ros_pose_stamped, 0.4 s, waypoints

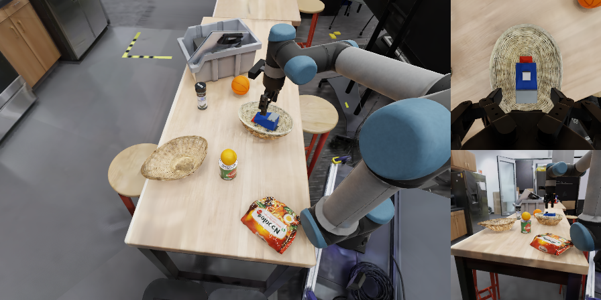R 394 -268 135, -1 1 -100, -19 -98 -1, 83. Camera 291 444 788, 22 -56 -80, -93 -37 0
pose: {position: {x: 0.3940, y: -0.2679, z: 0.1346}, orientation: {x: -0.995, y: 0.096, z: 0.004, w: 0.004}}
gripper: {position: 0.0832}

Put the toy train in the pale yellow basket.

pose: {position: {x: 0.3940, y: -0.2679, z: 0.1486}, orientation: {x: -0.996, y: 0.089, z: 0.000, w: 0.001}}
gripper: {position: 0.0850}
